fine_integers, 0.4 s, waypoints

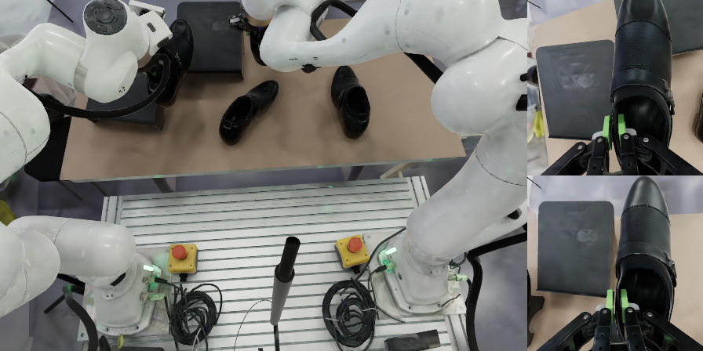R 586 11 213, 52 11 -85, 6 -99 -10, 7. L 465 284 210, 46 7 -88, -10 -99 -14, 7. Camera -212 27 933, 43 -2 -90, -7 -100 -1
58559,1068,21257,-29196,-464,-8169,678,46463,28397,20984,-29413,1994,-7142,707

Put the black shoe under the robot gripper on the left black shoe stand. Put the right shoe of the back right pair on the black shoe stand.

60941,6959,19840,-29268,-563,-7753,40,46191,33701,19735,-29396,1974,-7290,0
